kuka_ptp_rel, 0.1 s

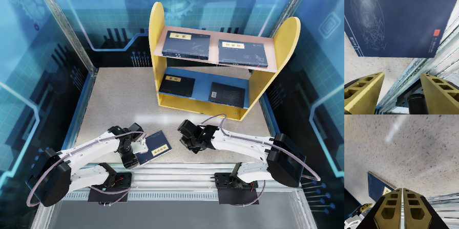R joints 56 80 44 -34 3 96, 170 -65 63, 23 27 -93, -60 -71 -36, 0. L joints -38 69 32 -59 1 24, 103 223 32, -9 6 -99, -88 -47 5, 69. Camera -113 1 849, 50 0 -86, 0 -100 -1

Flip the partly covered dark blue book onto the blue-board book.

L: PTP_REL {A1 -0.08, A2 0.01, A3 -0.02, A4 0.12, A5 -0.01, A6 -0.10}
L: GRIP(70.4)
